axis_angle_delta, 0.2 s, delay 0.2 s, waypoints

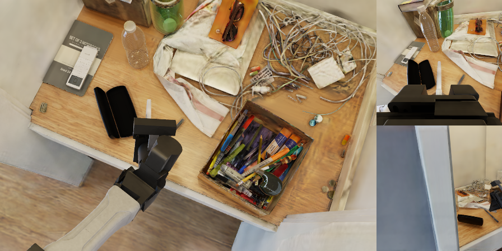R 494 0 77, 65 46 -60, 44 -88 -20, 14. Camera 360 -186 1007, 23 11 -97, 45 -89 0

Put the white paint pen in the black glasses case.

position: 0.9 5.3 -1.1; rotation: 0.45 0.28 0.85 15.6; gripper: 0.0
